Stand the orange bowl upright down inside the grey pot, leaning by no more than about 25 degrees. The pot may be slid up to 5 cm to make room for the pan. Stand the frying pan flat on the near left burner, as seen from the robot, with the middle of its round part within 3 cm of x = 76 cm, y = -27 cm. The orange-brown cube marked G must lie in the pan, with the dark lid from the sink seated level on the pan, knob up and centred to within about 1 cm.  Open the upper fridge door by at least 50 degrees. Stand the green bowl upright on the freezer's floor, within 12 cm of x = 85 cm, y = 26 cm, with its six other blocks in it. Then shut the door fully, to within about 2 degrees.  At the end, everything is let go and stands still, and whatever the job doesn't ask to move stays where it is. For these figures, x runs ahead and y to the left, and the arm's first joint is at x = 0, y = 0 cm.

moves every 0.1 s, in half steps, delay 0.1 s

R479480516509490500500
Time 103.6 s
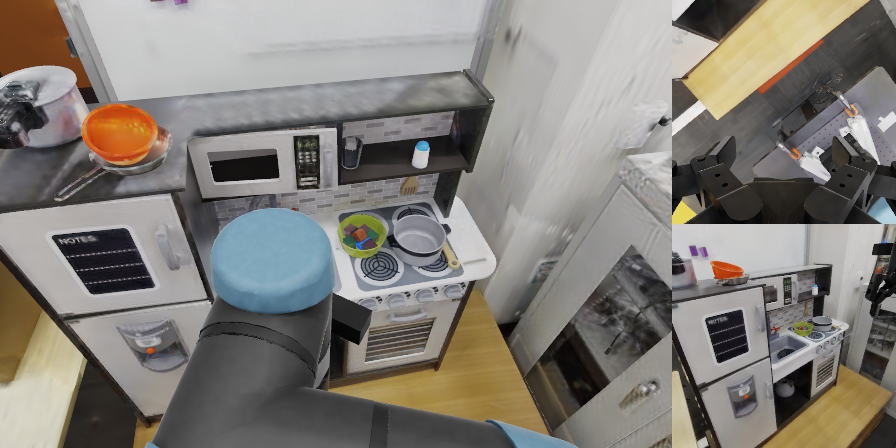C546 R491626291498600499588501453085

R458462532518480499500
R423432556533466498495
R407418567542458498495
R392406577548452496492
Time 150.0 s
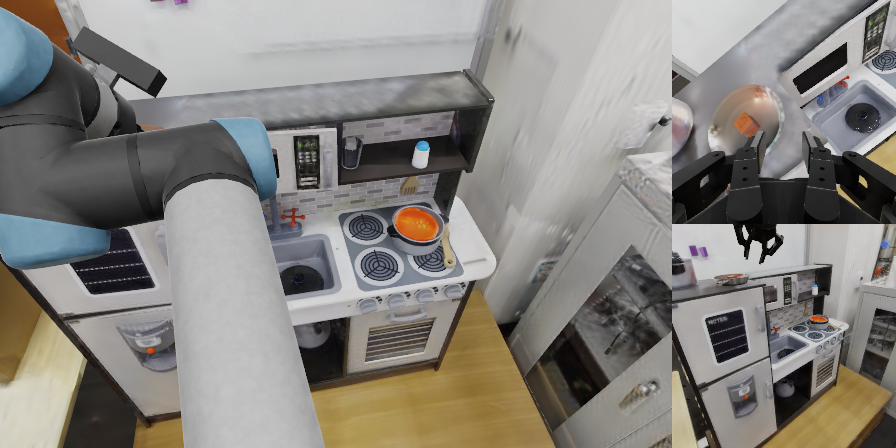C546 R434592376496576565585537462034

R496530539
R498512517
hold
hold
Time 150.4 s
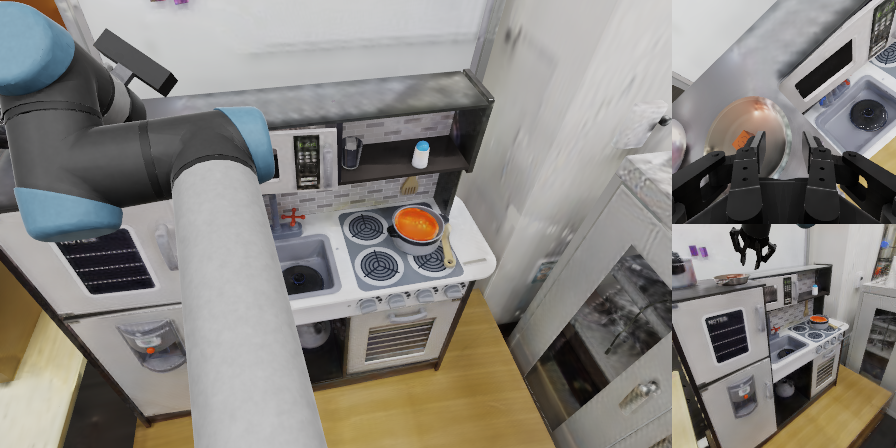C546 R434596383497577563583537459034

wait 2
R498516505500500500489
R498532513500500500489
R497540515500500500489
R499536514
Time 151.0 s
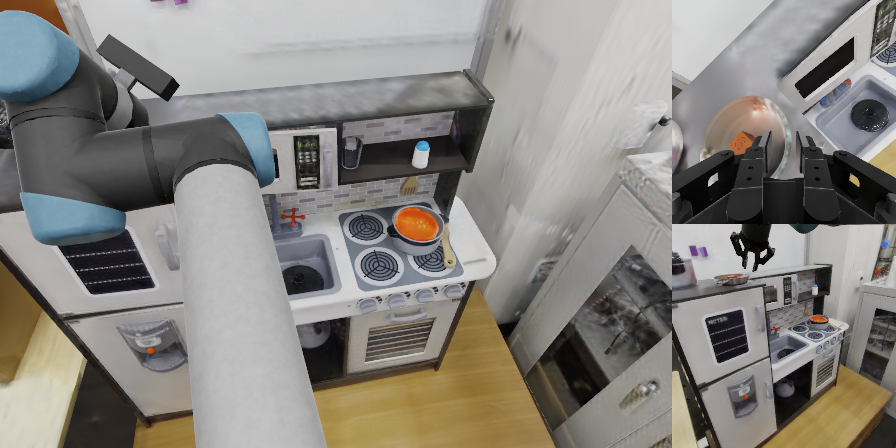C546 R433600385497577564583537459023

R500532512
R500532512
R499522507
R500512504
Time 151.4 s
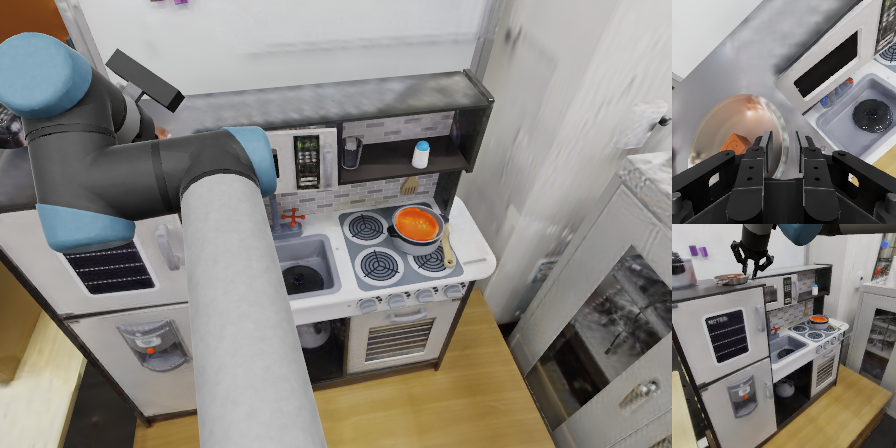C546 R433604386497577564583538459022

R501506502500500500493
R501508502500500500493
R500506500500500500479
R500504500500500500485
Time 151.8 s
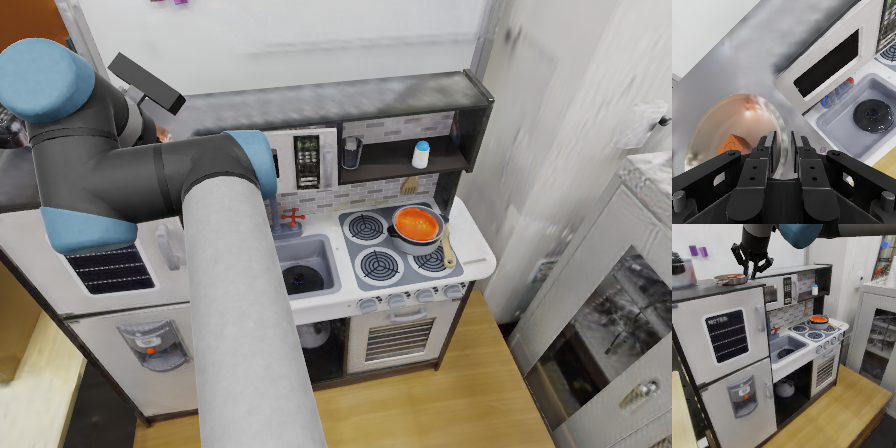C546 R433605387497577564583538459013

R500502500500500500487
R500502500500500500493
R500502500500500500493
R500502500500500500493
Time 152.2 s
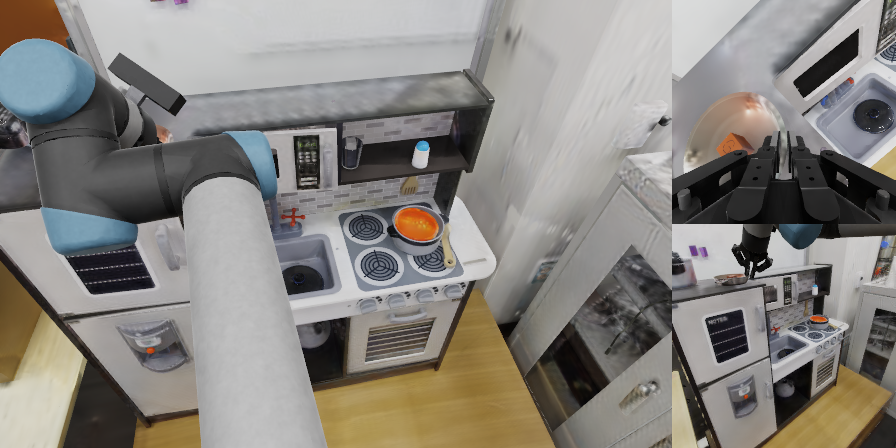C546 R433605387497577564583538459007

R516478491
R531452485
R577442462
R612446446
R649466451
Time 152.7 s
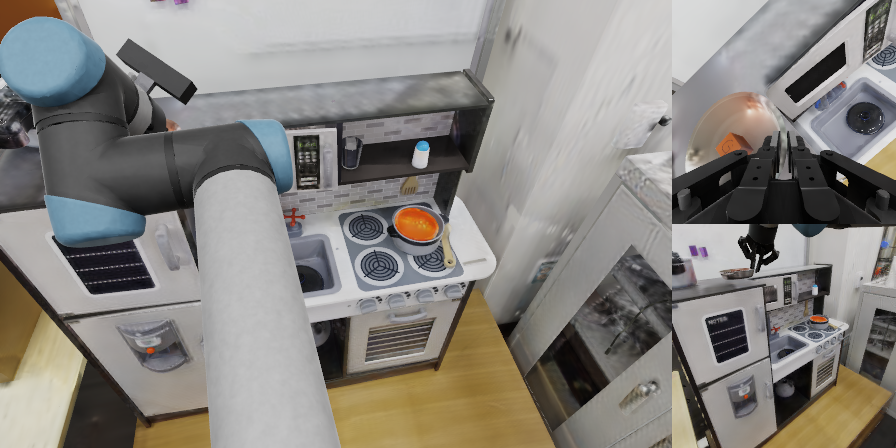C546 R445599382497577563583537458007

R655478470
R662496489
R663500493
R661516499
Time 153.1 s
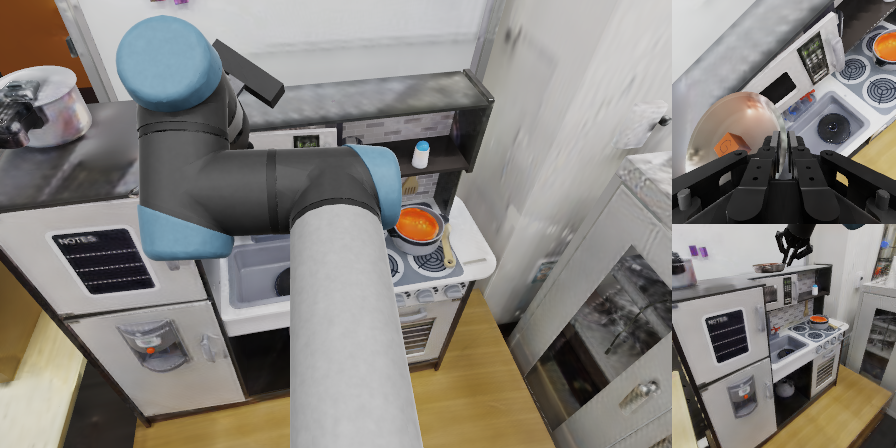C546 R473598378497577563583537459007

R656526502
R645552503
R638568507502498499493
R623594508
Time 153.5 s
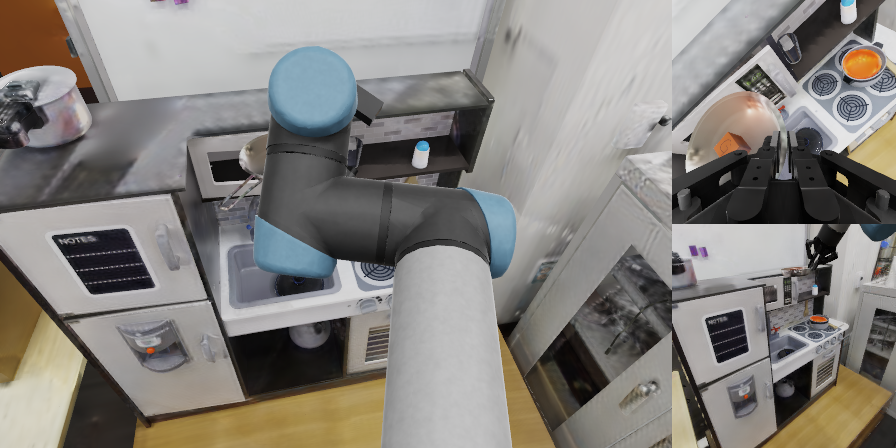C546 R500607379497577563583537459007

R612606509502496499493
R602622511
R598626513500496500493
R596628514
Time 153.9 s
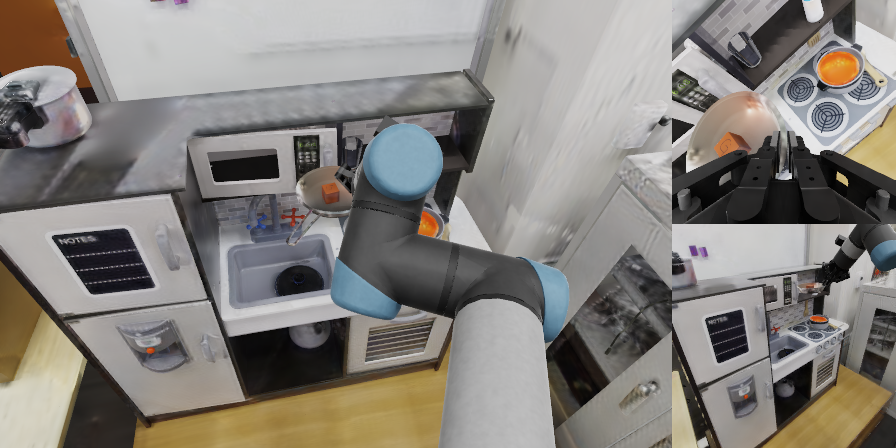C546 R520628381496577564584537460007

R594628515500496500493
R585636518
R575640521
R558646523500498500493
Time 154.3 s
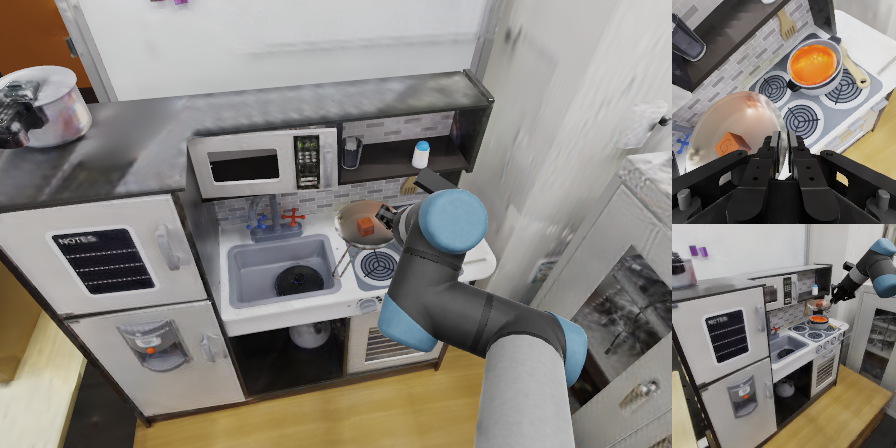C546 R535652384494577563585537462007

R546648525
R528624521
R519596517
R508546510
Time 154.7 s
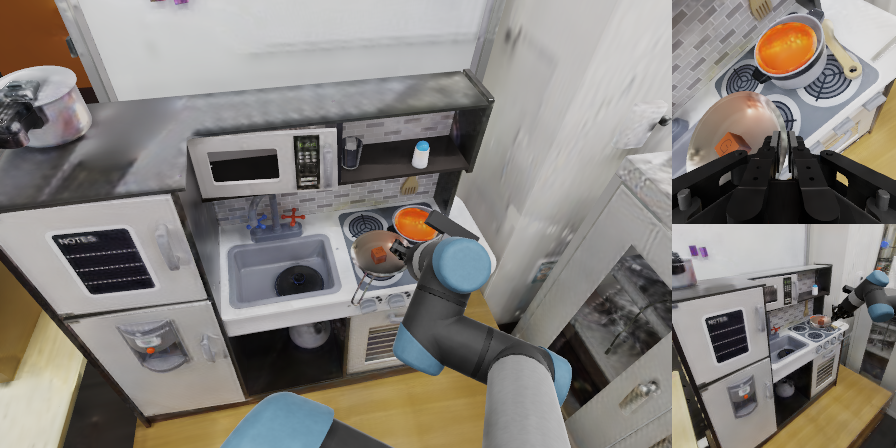C546 R542675388494577563585537463007

R503520505
hold
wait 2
R497516515501498502493
R494534531502496504493
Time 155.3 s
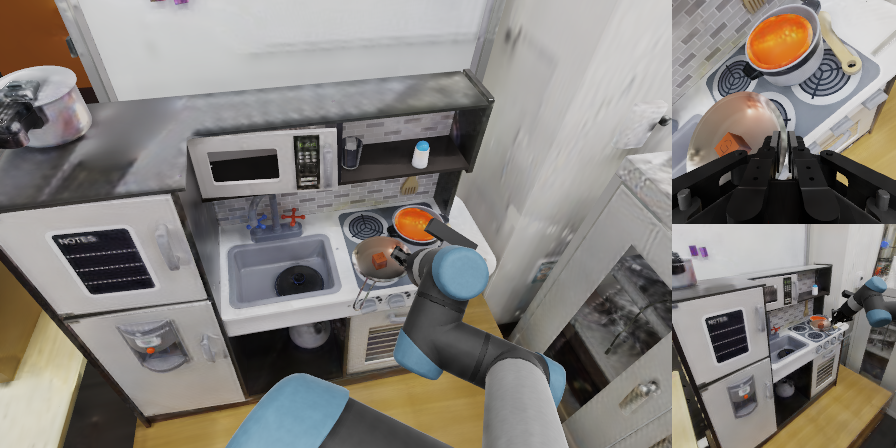C546 R542678389494577563585538463007

R495558549503494505493
R496566555504494503493
R500564546
R502554533
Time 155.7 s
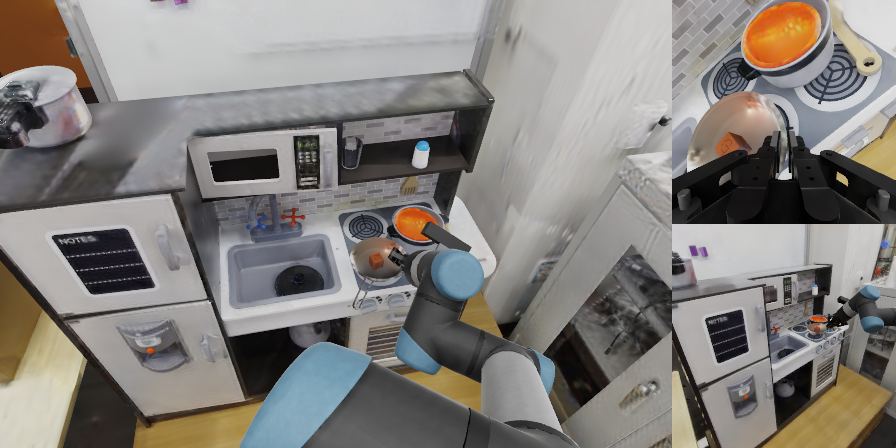C546 R541690397490576564585540466007

R507542521
R508536519
R504522511
R501510506
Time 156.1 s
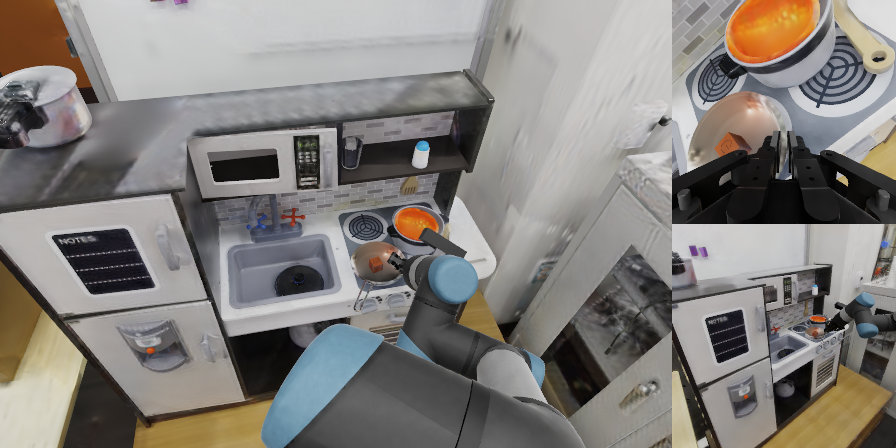C546 R543697400490576564585540466007

R499498503501500502515
R499498503501500502515
R501498502500500500515
hold
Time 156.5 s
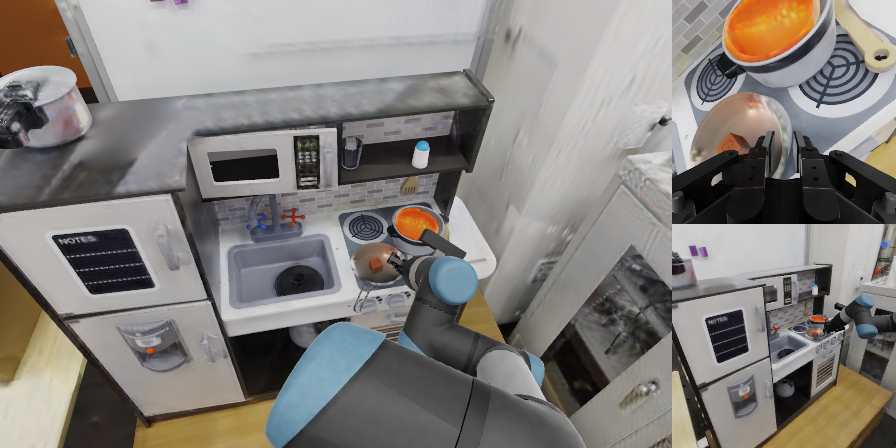C546 R543696400489576565585541466020

hold
hold
hold
R500472496
R501444490
